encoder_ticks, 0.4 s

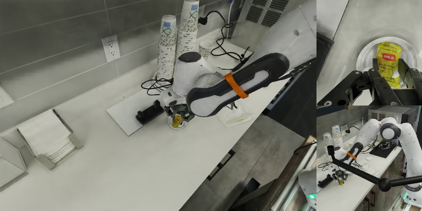R joints 29 28 -5 -117 1 144 -94, 546 244 14, 0 -1 -100, -87 -50 0, 36. Camera 269 607 620, 50 -43 -75, -63 -78 3
2375,2363,1994,721,2059,3686,974,36

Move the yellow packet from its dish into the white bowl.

2374,2356,1996,710,2065,3688,975,0
